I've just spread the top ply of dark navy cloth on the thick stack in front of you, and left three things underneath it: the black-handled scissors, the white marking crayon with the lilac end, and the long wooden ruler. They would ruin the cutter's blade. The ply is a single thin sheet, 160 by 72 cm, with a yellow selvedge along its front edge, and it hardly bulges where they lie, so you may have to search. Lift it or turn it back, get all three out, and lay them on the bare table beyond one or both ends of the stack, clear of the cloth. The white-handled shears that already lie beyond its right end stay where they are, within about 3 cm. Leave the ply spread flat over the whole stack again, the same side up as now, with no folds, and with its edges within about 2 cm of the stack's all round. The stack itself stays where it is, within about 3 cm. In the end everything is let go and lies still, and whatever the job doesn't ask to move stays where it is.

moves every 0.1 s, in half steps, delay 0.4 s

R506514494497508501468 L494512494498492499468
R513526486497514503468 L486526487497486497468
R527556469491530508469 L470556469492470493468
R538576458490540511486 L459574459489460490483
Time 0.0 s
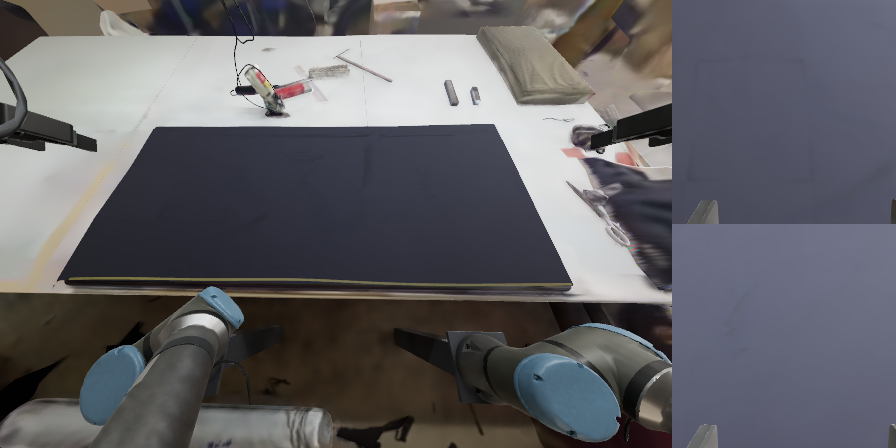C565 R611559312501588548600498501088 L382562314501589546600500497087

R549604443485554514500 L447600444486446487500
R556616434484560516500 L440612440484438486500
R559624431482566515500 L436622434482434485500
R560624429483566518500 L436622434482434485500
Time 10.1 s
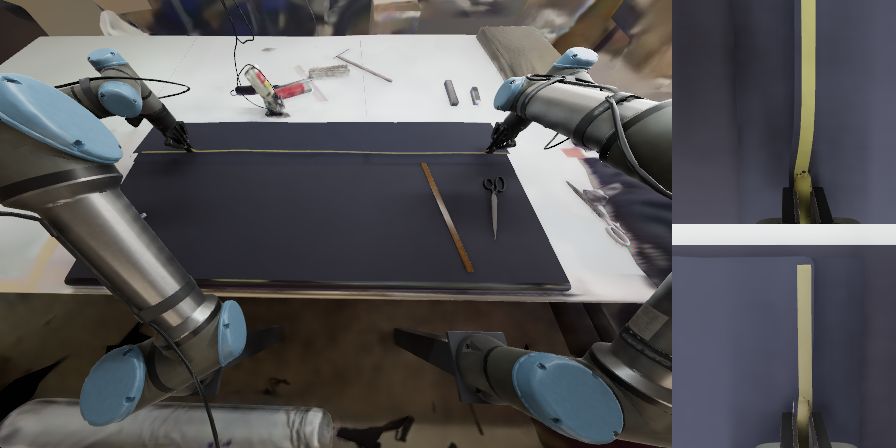C565 R654650400500600500500500400009 L341649404501600500501500600009

L499504497
L499504497
hold
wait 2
R501500498500500500540 L498500499499500502540
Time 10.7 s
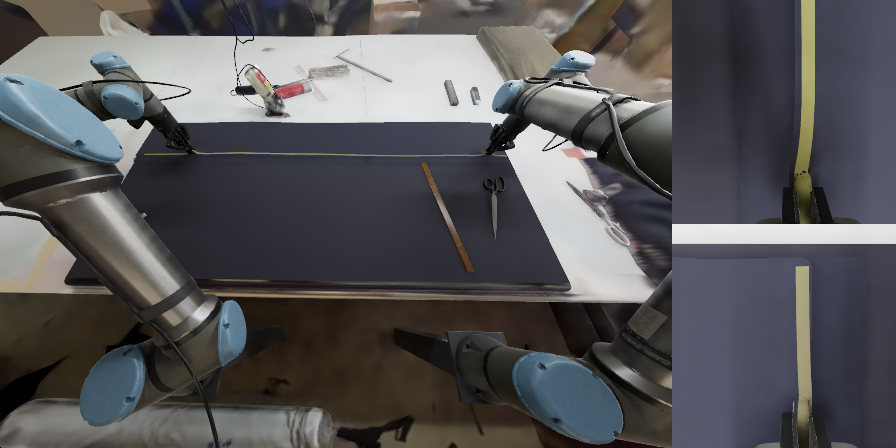C565 R654651400500600500500500400009 L341650403501600500501500600009

R501500498500500500540 L498498499499500502540
R501498498500500500540 L499498502500500500540
R497498501500500500533 L504498501501500498536
R497482501500500500521 L503484503500500500523
R497468501500500500509 L500470500500500500510
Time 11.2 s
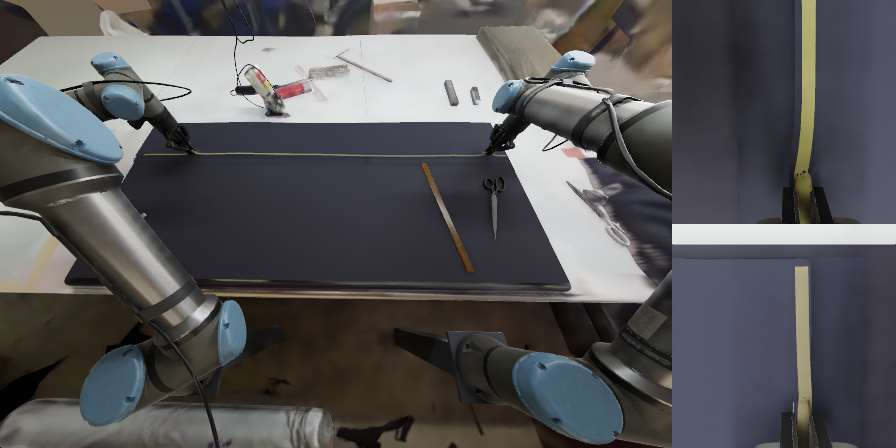C565 R654651400500600500500500400016 L341651403500600500501500600014

R492458497500498500500 L499456496
R489460494500496500500 L499452491
R472470482500480500500 L494458473
R459482471500466500500 L492466455
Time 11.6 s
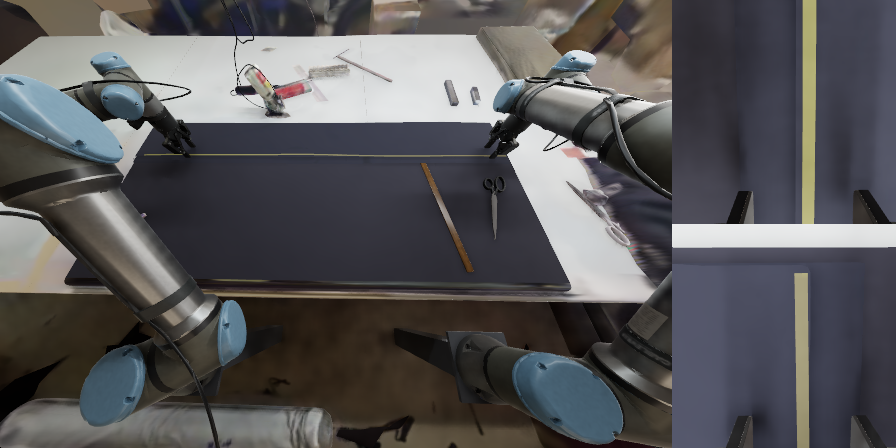C565 R654650400500600500499500400055 L341650403500600500500500600055

R432490452500444500500 L488468422
R417492440500432500500 L485464402
R402492429500420500500 L480460377
R399492426502418501500 L478458370
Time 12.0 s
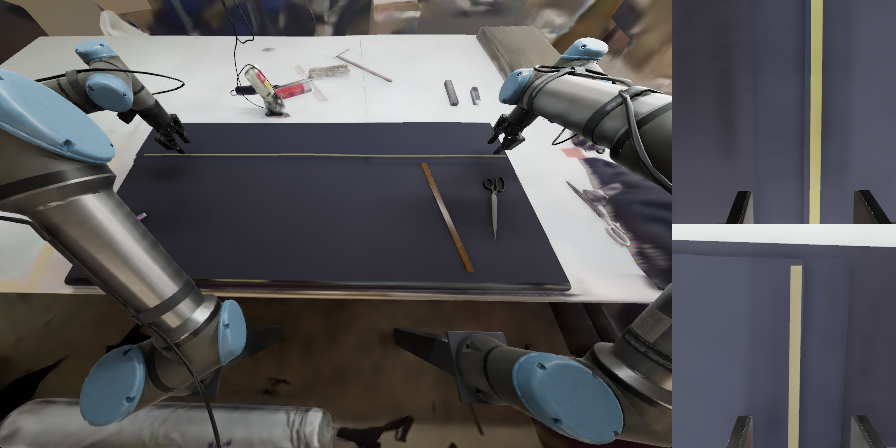C565 R652643398500600499506499400055 L341643400501600500500500600055

R395492424502416501500 L478456366
R395492422500416500500 L477456368
R393492424500416500500 L478456366
R395492422500416500500 L478458366
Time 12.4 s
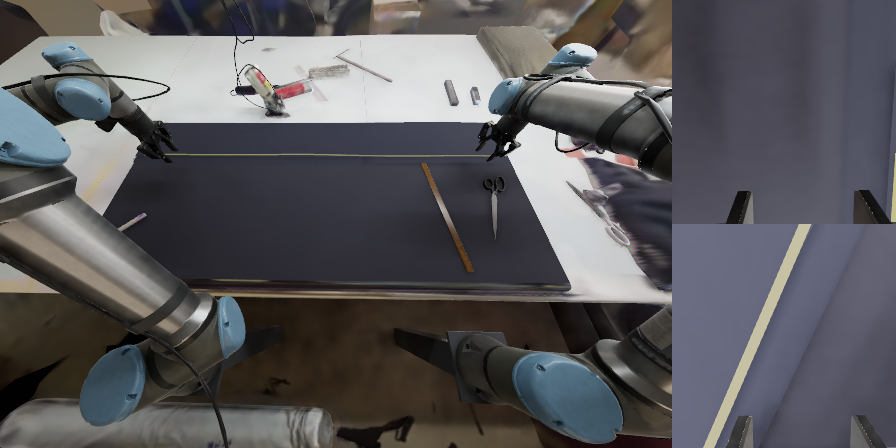C565 R637642387500600499548499412055 L338637381501600500500500600055

R395494424500416500500 L478458366
R397494425500416500500 L478458366
R409494433500426500500 L478458366
R421494441500436500500 L480458366
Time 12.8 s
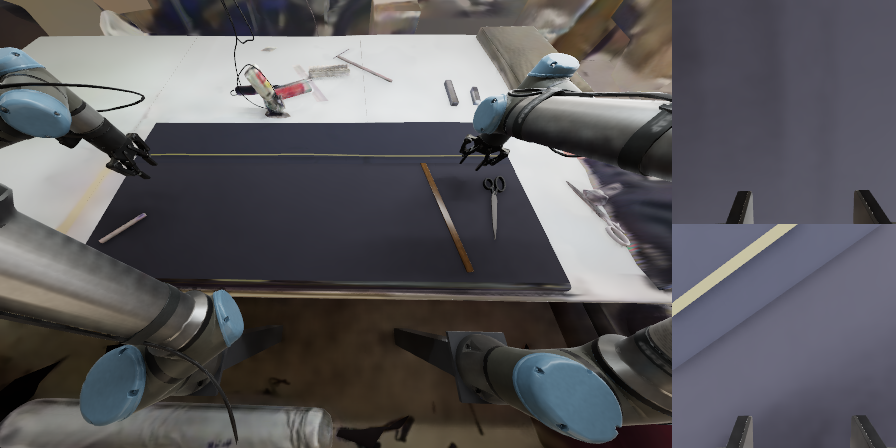C565 R618641373500600500586500449055 L334630357501600500500500600055

R444494460500456500500 L480464384
R459496471500468500500 L483468399
R483498488502486501500 L490480431
R491500495500492500500 L493484451
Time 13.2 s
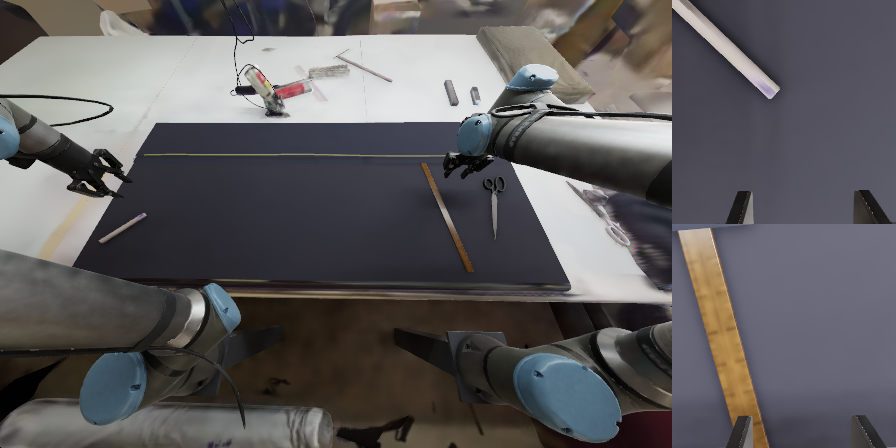C565 R602640361500600500600500492055 L330624335501600500500500600055

L499492478
L499496489
hold
hold
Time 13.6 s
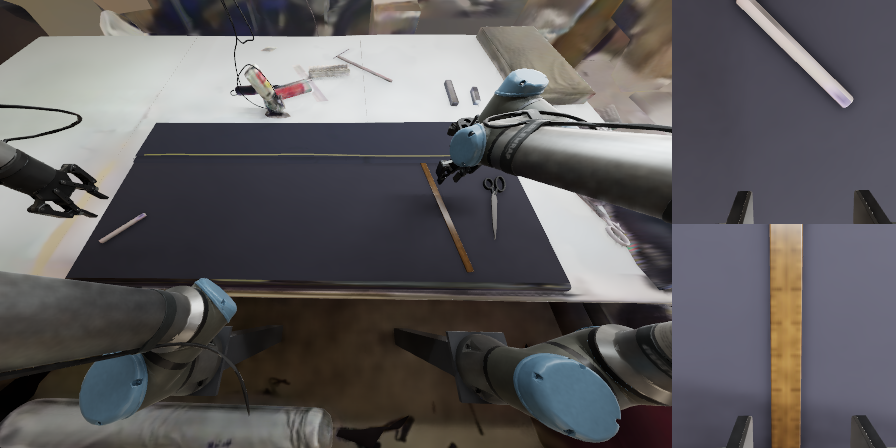C565 R594640355500600500599500515055 L327618316501600500500500600055

hold
hold
hold
hold
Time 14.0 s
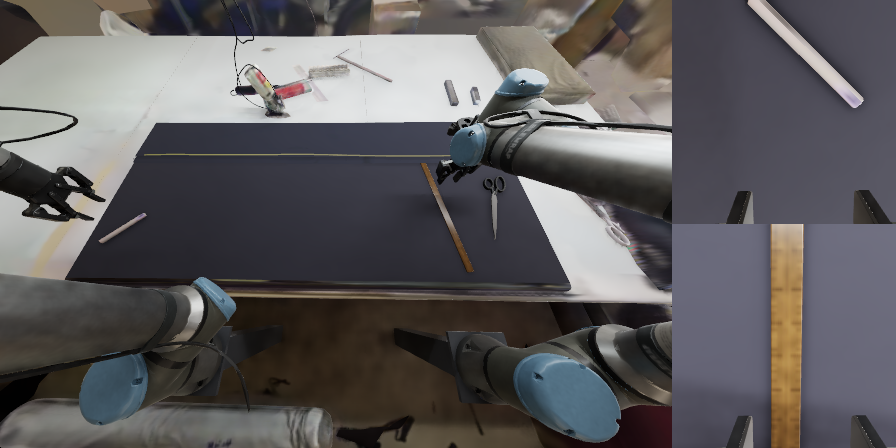C565 R594640355500600500599500515055 L326617314501600500501500600055

hold
R500502500 L493510502500494500500
R498504499 L484520503500486500500
R496508499 L468542506500468500500
R496512499502502501500 L458556507500456500500
R496518499 L451568509500446500500
R496518499 L446572509500444500500
R494518498 L446574509500442500500
R495518496498502499500 L446574509500442500500
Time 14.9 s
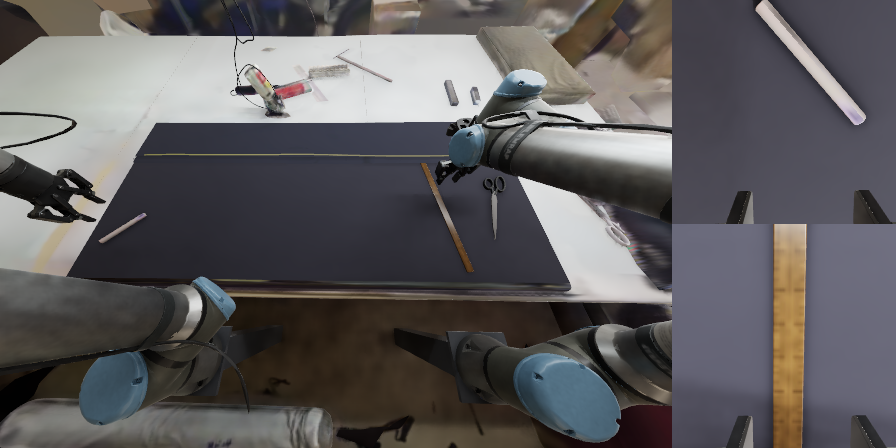C565 R593640355500600500599500516055 L324620314500600500492500600055

R497518497 L448574510501442498500
R496518499 L450574511501444498500
R498532499 L464568507500462500500
R496546499 L480564504500480500500
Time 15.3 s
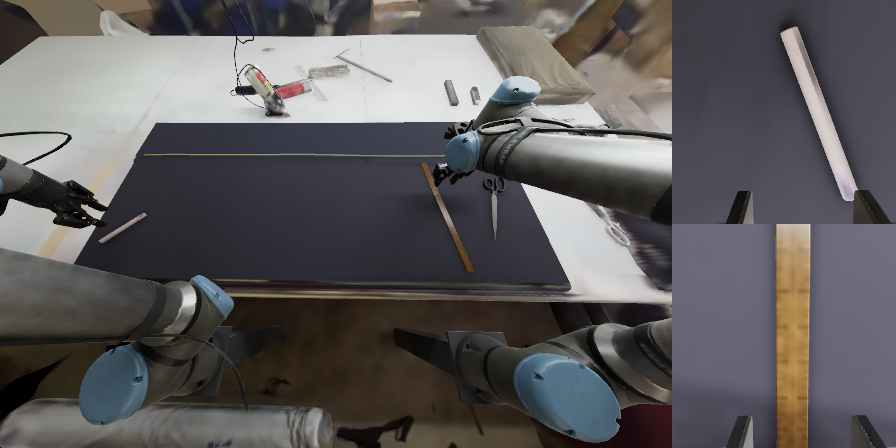C565 R593643355500600500599500515055 L313634316500600500454500589055

R499548497 L494552500
R499538497 L497542501
R501528498 L499530502
R501526498 L502526501
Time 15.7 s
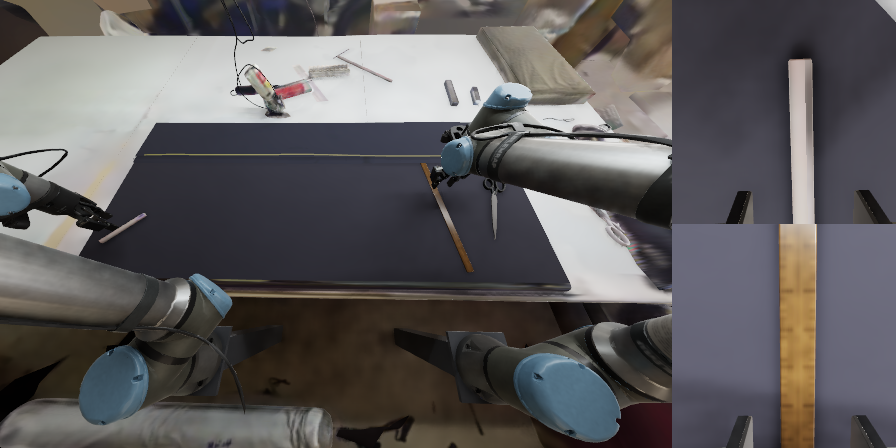C565 R592648355500600500599500514055 L305647317500600500430500571055

R500516500 L502516501
R501508498 L502508501
hold
hold
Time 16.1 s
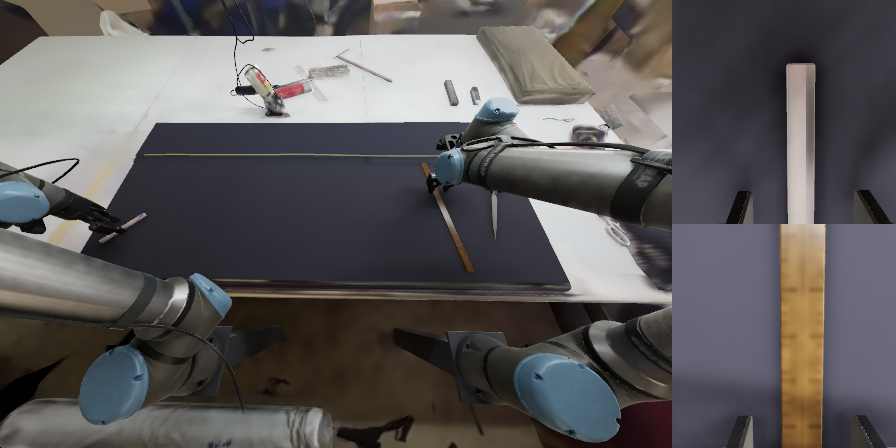C565 R592654355501600500599500514055 L304653317500600500429500570055

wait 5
R500498500502502501460 L500500500500500500460
R500498500502502501460 L500500500500500500460
R500500500500500500460 L500500500500500500460
R500500500500500500463 L500500500500500500461
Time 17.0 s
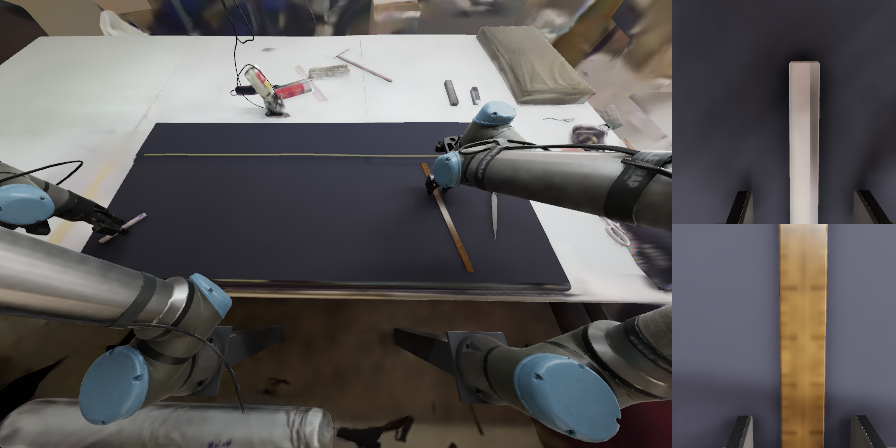C565 R592656354501600499599500514055 L305655317500600500429500570055

R500500500500500500477 L500500500500500500476
R500502500500500500478 L500500500500500500485
R500500500500500500478 L500500500500500500486
L500500500500500500486
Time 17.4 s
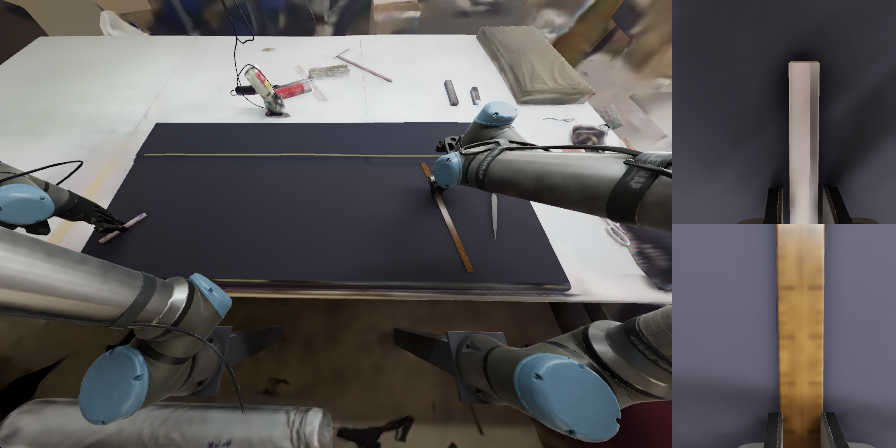C565 R592656354500600500599500513023 L305655317500600500429500570020

R506500487500498500490 L500486500500500500486
R513500473 L500472500
R527498446500494500490 L496448501
R536498430500492500490 L491436501
R546498421500488500490 L475446506
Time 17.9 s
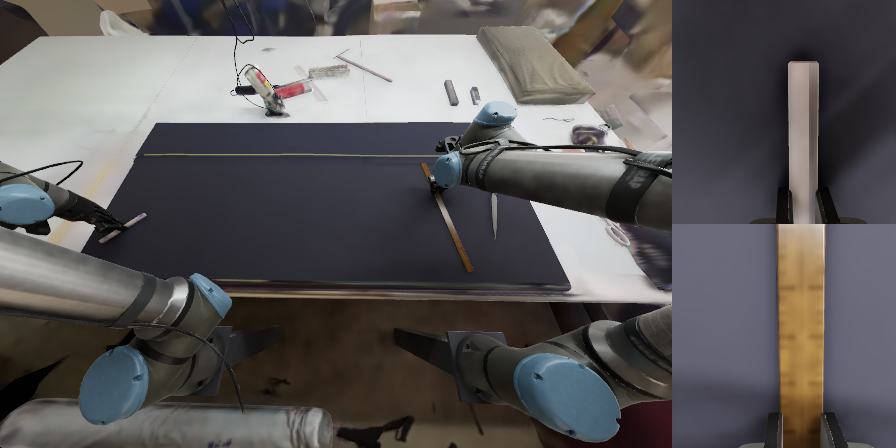C565 R592656354500600500599500513023 L305655317500600500429500570014

R547496423500488500490 L461464510
R551496424500488500490 L428486518
R552496427500488500490 L408498522
R556498428500488500490 L381506527
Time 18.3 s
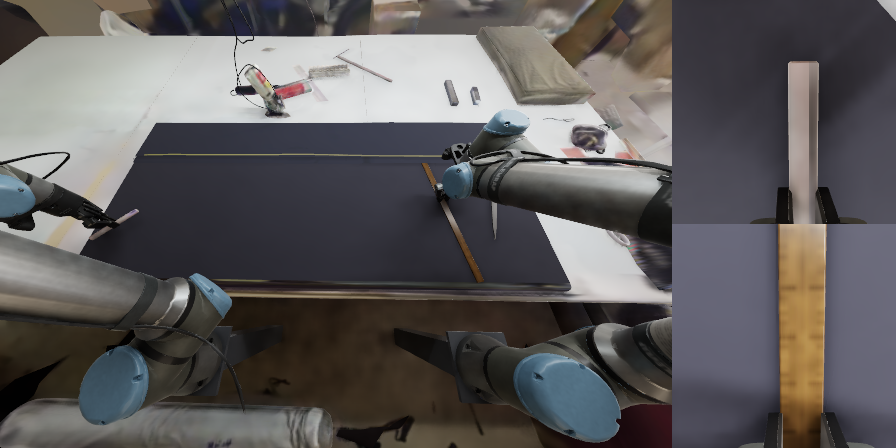C565 R596656344500600500598500518023 L304647318500600500429500570014

R556496428500488500490 L371506530
R557494426502488501490 L363506532
R554490428502490501490 L363506532
R562478436502492501490 L372506528
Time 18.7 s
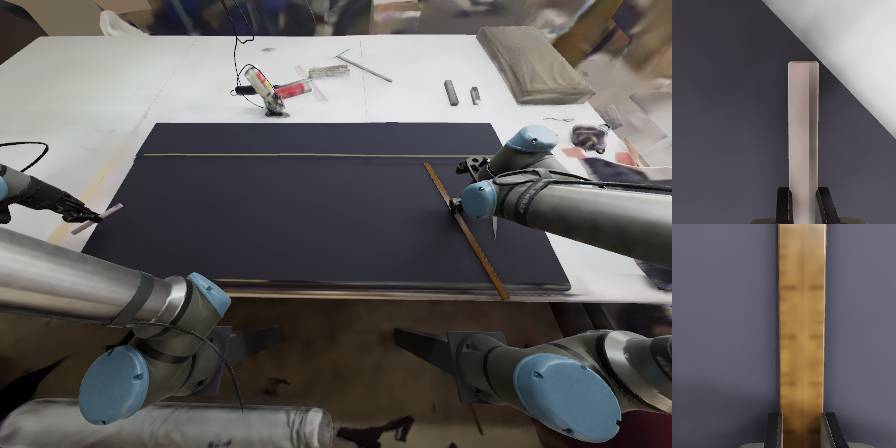C565 R605655330500600499597500525023 L290644321500600500429500570014

R569468447 L381506527
R583456467 L411520520
R589450481 L432534515
R599454506500506500490 L469554504
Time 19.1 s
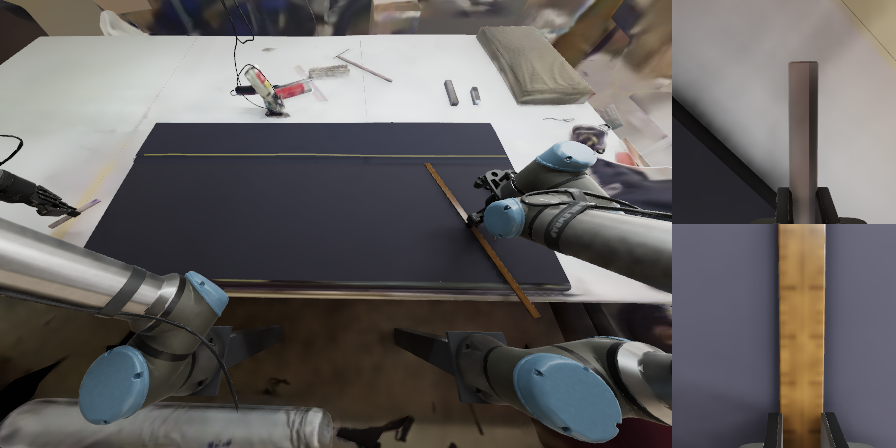C565 R614654319500600500595500531023 L269645327500600501429500570014

R603464520500510500490 L485564501
R618486544500516500490 L499556497
R626498559500518500490 L501544498
R634506571500522500490 L501530496
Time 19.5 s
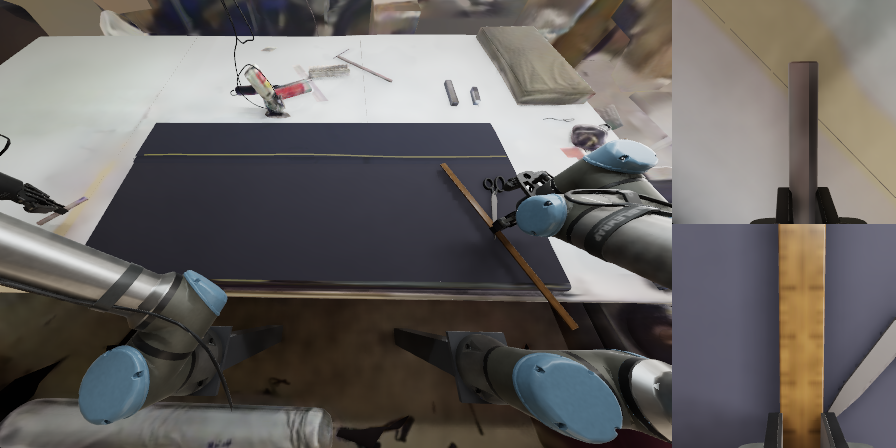C565 R630646312500600500594500533023 L250649331500600500429500570014

R634506571500522500490 L501528496
R634508571498522499490 L501518496
R632508570498522499490 L501510496
R627508568500520500490 L501504496
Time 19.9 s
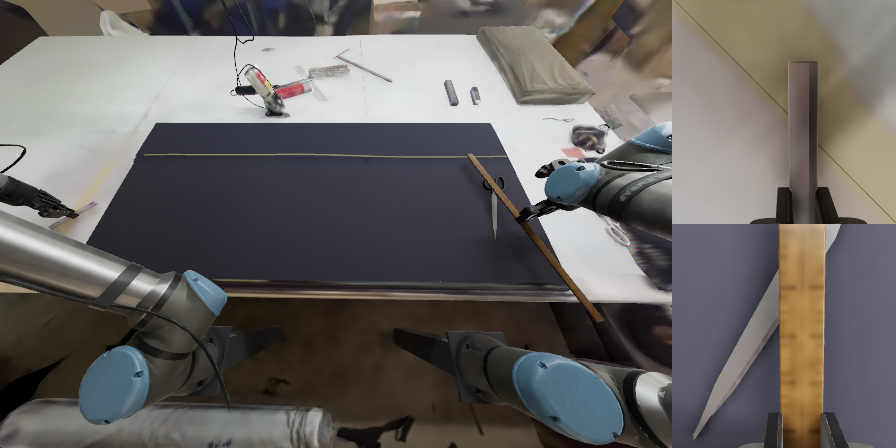C565 R651643320500600500597500523023 L249658332500600501429500570014

R622508563500520500490
R597518550500516500490
R575526540500514500490
R542552520500506500490
